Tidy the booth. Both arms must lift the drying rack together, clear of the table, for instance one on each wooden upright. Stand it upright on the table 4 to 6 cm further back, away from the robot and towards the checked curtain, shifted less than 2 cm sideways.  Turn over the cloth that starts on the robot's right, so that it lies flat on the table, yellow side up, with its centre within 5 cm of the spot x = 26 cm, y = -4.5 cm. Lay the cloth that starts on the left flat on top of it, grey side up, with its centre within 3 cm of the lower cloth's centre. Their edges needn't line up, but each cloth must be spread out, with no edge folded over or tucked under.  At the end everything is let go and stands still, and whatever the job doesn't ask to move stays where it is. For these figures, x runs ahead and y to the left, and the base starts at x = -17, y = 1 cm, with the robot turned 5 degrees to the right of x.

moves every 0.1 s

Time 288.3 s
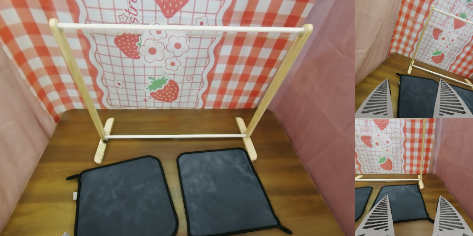C549 R567609265498536593600500502119e552570103 L436607263497533594594468514119e458570100 E500542

R503498513 L500498512500500501500
R507496525 L499496524500501503500
R509490540501499500492 L498492537500502505492e467550535
R509488549502499500492 L498490544501502505492e461556547
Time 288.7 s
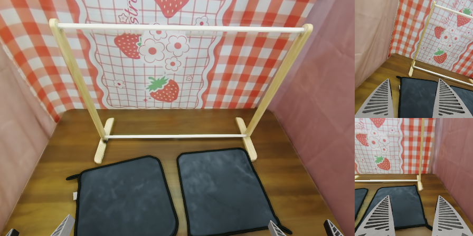C549 R570608275498538593600500502112e554585115 L434607272496535594595472514113e451583110 E500542

R510485556503499500491 L503486552502503506490
R511486559502499500494 L501488555501502506494
R512485561502499500492 L499487557501502507492
R511484561502499500495 L498487558501502507495e475534579
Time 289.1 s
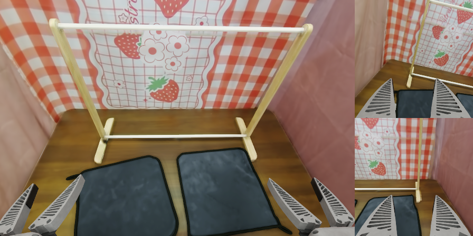C549 R574605298497537593600500503100e560605145 L434604293496535594597480512100e441602136 E500542

R511485561502499500492 L498487558501502507491e475523576
R511485561502499500494 L499487558501502507494
R511486560501499500492 L498488557501502506492
R509487560501499500494 L497489556501502506494
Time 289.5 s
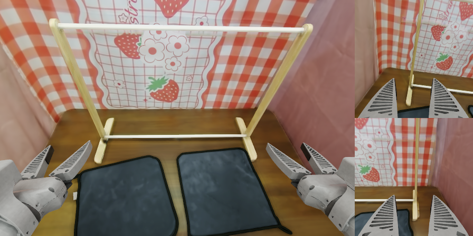C549 R578602322496536593600500504088e565610174 L433601316496535594599488508088e432608164 E500542

R506488560501499500492 L496491555500502507491
R506489559501499500495e515491553 L495492553500501507495
R506490552502499500494e513490544 L495492546501500506494
R506490546 L496492541501501505500
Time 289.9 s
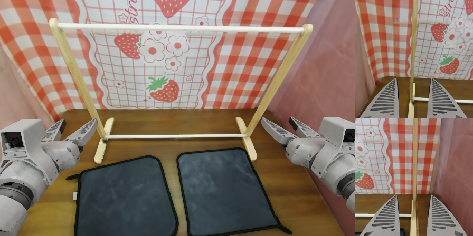C549 R580600343495536593600501505078e569607193 L432600335495535594600496506078e426606183 E500542

R502493535 L496494532501501504500e486489528
R501494528 L497494525501500503500
R500496516 L498497513
R501496506 L499497505
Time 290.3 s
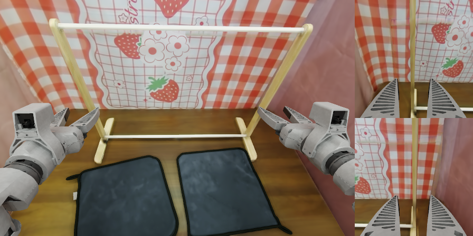C549 R579599352494535594600501506077e569604201 L431599343495534594600499506077e423603191 E500542

R501497501 L499499501
hold
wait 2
R500501508 L498501509
R499503515 L498503517
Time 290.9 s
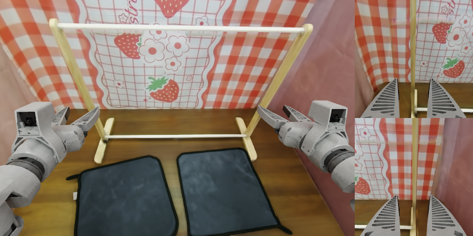C549 R579599354495535594600501506077e569604203 L430599346494534594600500506077e423602192 E500542

R500505521500501500490 L498504524500501500490
R500505524500501500490 L499504527500502500490
R499505524500500500482 L498504527500501501482
R500505523501500500487 L498504527500500501487
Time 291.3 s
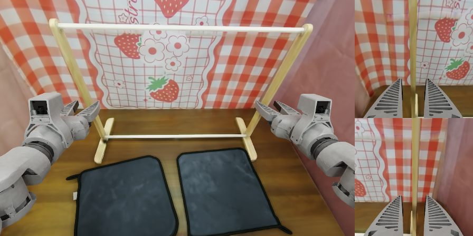C549 R579602363495535594600500505055e568602208 L430602356495535594600500505055e421599199 E500542

R500504519501501500487 L499504522501500500487
R499504515500501500493 L499502517501501500493
R499501508500500500460 L500501509500501500460
R500499503500500500460 L500499503500500500460
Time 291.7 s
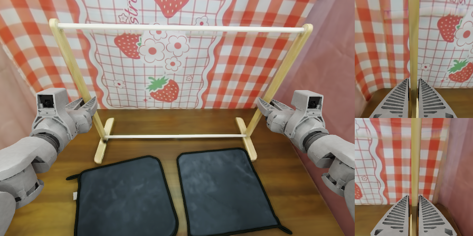C549 R579603368496535594600500504019e567600211 L429603361496535594600500505020e421597203 E500542

R500500501500500500477 L501499500500500500476
R499500500500500500486 L502500500500500500485
R499500500500500500485 L501500500500500500485
R498500500500500501485 L501500500500501500485
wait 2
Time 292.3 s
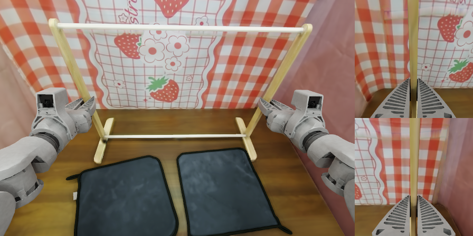C549 R579603368496535594600500504015e567600212 L429603361496535594600501505016e421597203 E500542

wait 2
R499492501 L501492501
R499484502 L501484502
R499477506 L501477506
R499475510 L501475510
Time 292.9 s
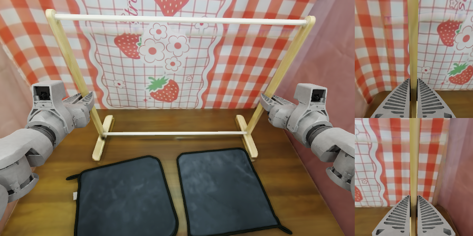C549 R579598369496535594600500504016e567598215 L429598363496535594600501504016e421595206 E500542

R498479516 L501480516
R497486521 L500487521
R497499521 L499500521
R497506519 L500506519
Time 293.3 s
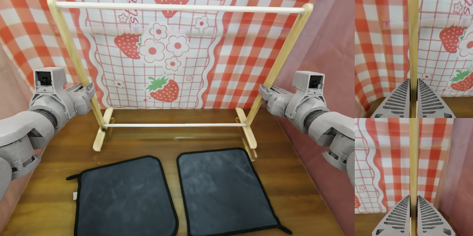C549 R578595376496535594600501504016e566594221 L428596370496535594600501504016e421592212 E500542

R498507512 L500506512
R498507507 L500506507
R498508505 L500508505
R498510504 L500510504
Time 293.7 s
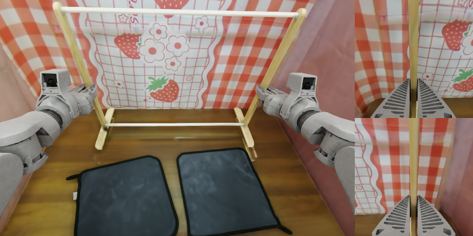C549 R578599379496535594600501504016e566593222 L428599373496535594600500504016e421591214 E500542

R498510503 L500509503
R498507502 L500507501
R498507501 L500506500
R498507500 L501507500
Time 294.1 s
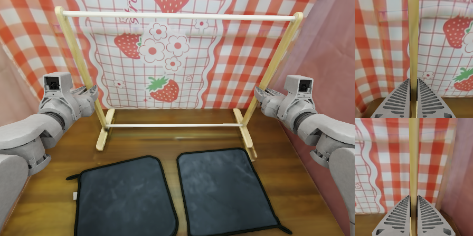C549 R578601380496535594600501504016e566593222 L428601374496534594600500504016e421591213 E500542

R499508500 L501508500
R499508500 L501507500
R498507500 L500507500
R498504500 L500504500
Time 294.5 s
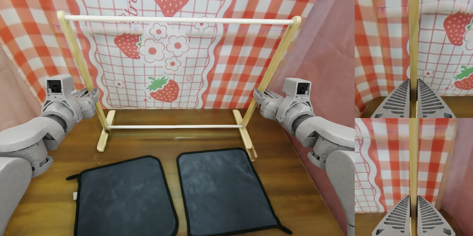C549 R578603380496535594600501504016e566594221 L428603374496534594600500504016e421592213 E500542

R498503500 L500502500
R498502500
R498502500
R498502500
R498502500
R499501499
R499501499
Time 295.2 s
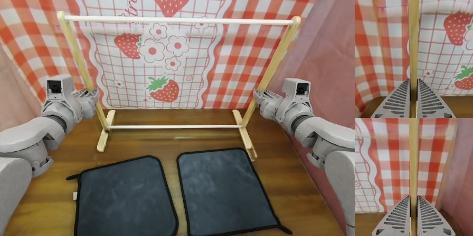C549 R578603380496534594600501504016e565594221 L428603374496534594600500504016e421592213 E500542

hold
R499501500500499500529 L501501500500500500529
R499501500500499500529 L501501500500500500529
R500501500500500500523 L500501500500499500523
R503501500
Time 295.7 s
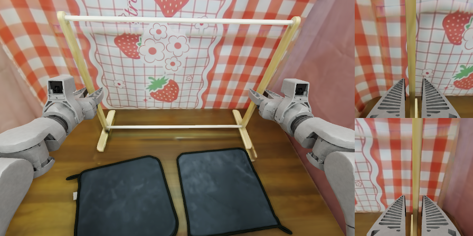C549 R577603380495534594600501505043e566594221 L429604374496534594600500504043e421592213 E500542

R503500500 L498500500
R502500500 L498500500
L498500500
R502500491 L500500487
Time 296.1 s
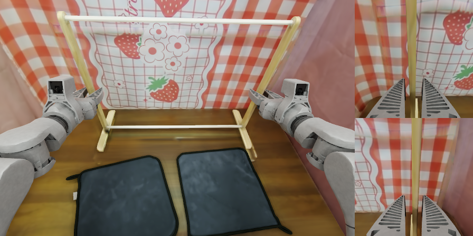C549 R577603380495534594600501505043e566595220 L428604373496534594600501505043e421593211 E500542

R502500481 L502500474
R502503472 L509504462
R501505468 L515507455
R501507462 L523511451
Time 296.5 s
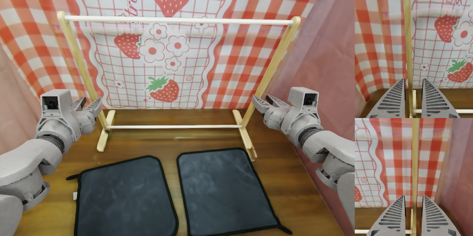C549 R578603369496534594600501505043e567600211 L432604358495534594600501505043e423599200 E500542

R501509458499499499500 L528513450
R501513456 L536515452
R500515456499498500500 L537516455499499499500
R499518456499497500500 L539518459
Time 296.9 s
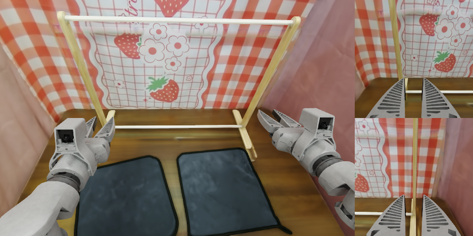C549 R579607352494534594600500506043e569606196 L447609341495534594600501506043e430606186 E500542

R499520456499497500500 L541518462499499499500
R499522458499497500500 L542518465
R498524460499497500500 L543519467500498500500
R498528463500497500500 L543521469
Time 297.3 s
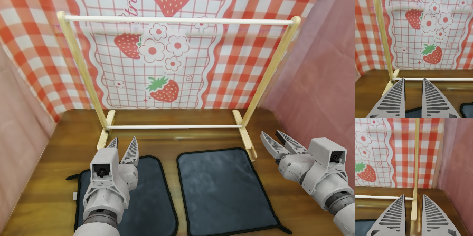C549 R579615336490534594599500510043e571609179 L465616327493534594600501507043e439609174 E500542

R498532465500497500500 L543523471
R498537470499497500500 L542527474499498499500
R499538474 L542529476e524501481
R500538480499498500500 L540532479
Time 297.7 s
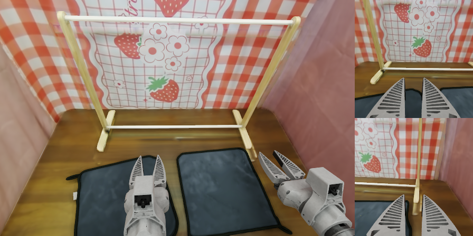C549 R578628325487534593599500514043e571609165 L484626317491534594600501509043e447610167 E500542

R500536485 L537535481499498499500
R501531491 L528535487
R499527494 L522533491
R498521497 L512526495
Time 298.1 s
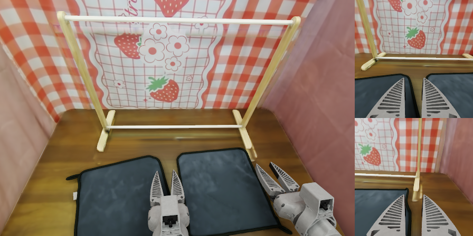C549 R579640322487534593599500514043e570609160 L495639313490535593599500511043e452610165 E500542

R498517498 L506522497
R498509499 L502511499
R498503499 L500503500
R497501500
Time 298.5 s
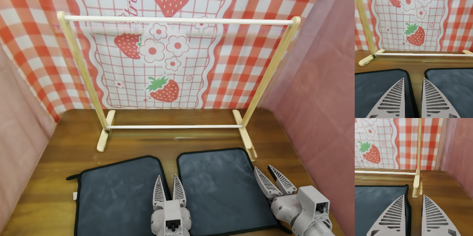C549 R579643322486535593599500514043e569609160 L496644312490535593599500511043e452610164 E500542

R498501500
R498500500
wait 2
R493500499 L499503497
R488503497 L499508494501500500500
R493505497 L499510495
R496506498 L500512496
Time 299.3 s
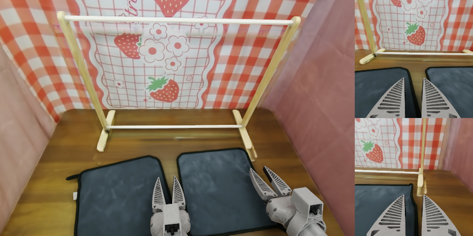C549 R575644321486535593599500515043e568609158 L495646311490534594599500511043e452610164 E500542

R495508498 L500512498
R495509497 L500513498
R498507498 L500510499
R500508499 L500506500
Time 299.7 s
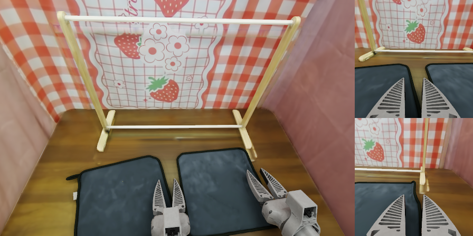C549 R573647320486535593599500515043e566609158 L495649311490534594599500511043e451610164 E500542

R501510499 L500505500
R500511499 L500505500
R500509500 L500505499
R500509499 L500504499
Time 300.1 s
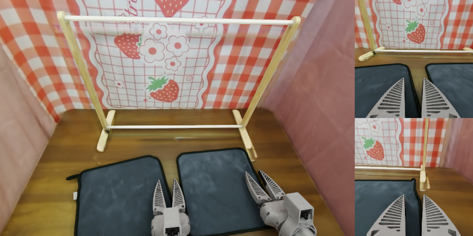C549 R573650320486534593599500515043e566609158 L495650311490533594599500511043e451610164 E500542

R500508499 L500505499
R500507499 L500505499
R500506499 L500505499
R500505499 L500505499
R500505499 L500505499
R501505499 L500505499
R501505499 L500505499
R500505499 L500505499
R500505499 L500505499
R501505499 L500505499
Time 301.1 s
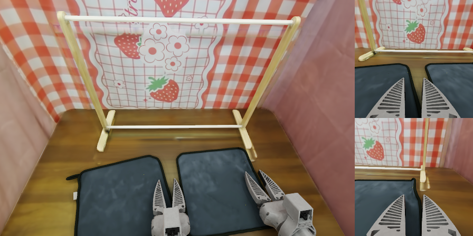C549 R573650320486533593599500515043e566609158 L495650311490533594599500511043e451610164 E500542

R501505499499500500460 L500505499499501500460
R500505499499500500460 L500506499499501500460
R502505499499500500478 L501506498499501500477
R501507498498500500492 L500508497498501500492
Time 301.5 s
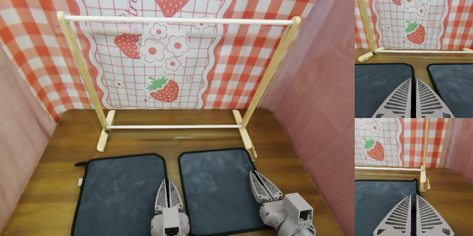C549 R573650320486533593599500515009e566609158 L495650311490533594599500510009e451610164 E500542

R501506499498500500492 L500506498498500500492
R501505499499500500492 L500505498499500500492
R501504499 L500505498
R501504499 L500505498
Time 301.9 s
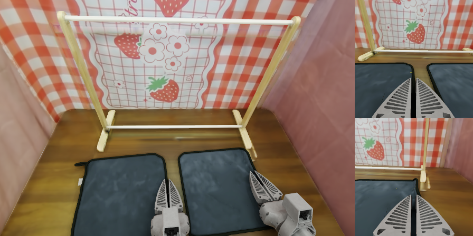C549 R573650320486533593599500515009e566609158 L495650311490533594599499510009e451610164 E500542

R501504499 L500505498
R501504499 L500505498
R500500500 L500500500
L500500500500500500492
hold
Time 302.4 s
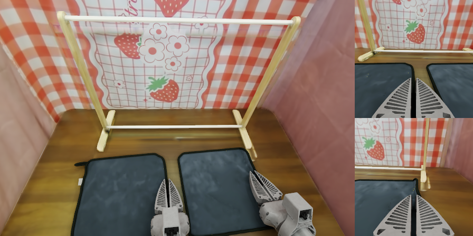C549 R573650320485534593599500515009e566609158 L495650311490533594599499510009e451610164 E500542

hold
hold
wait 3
R502489500 L496490500
R503477499 L493479501
